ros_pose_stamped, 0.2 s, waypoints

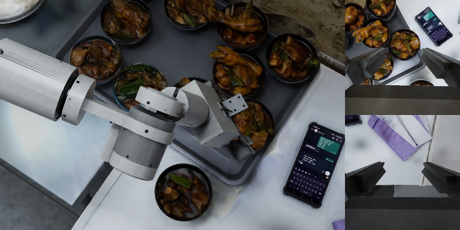R 406 -474 178, 3 1 -100, 0 -100 -1, 74. L 570 -79 118, 40 -18 -90, -50 -87 -5, 72. Camera 236 -162 1043, 29 19 -94, 55 -84 0
right_pose: {position: {x: 0.4056, y: -0.4737, z: 0.1779}, orientation: {x: -1.000, y: -0.002, z: -0.014, w: 0.006}}
right_gripper: {position: 0.0742}
left_pose: {position: {x: 0.5696, y: -0.0792, z: 0.1175}, orientation: {x: 0.940, y: -0.256, z: 0.223, w: 0.036}}
left_gripper: {position: 0.0719}

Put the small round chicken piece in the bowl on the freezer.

right_pose: {position: {x: 0.4054, y: -0.4737, z: 0.1776}, orientation: {x: -1.000, y: -0.002, z: -0.014, w: 0.005}}
left_pose: {position: {x: 0.5696, y: -0.0794, z: 0.1136}, orientation: {x: 0.940, y: -0.258, z: 0.222, w: 0.035}}
left_gripper: {position: 0.0741}
